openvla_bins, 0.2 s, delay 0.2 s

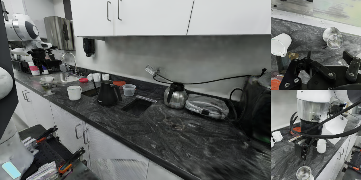R -644 -123 751, 0 87 49, -94 -17 30, 88. Camera 362, 7 -94 -34

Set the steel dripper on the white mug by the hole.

123 127 129 127 130 129 255
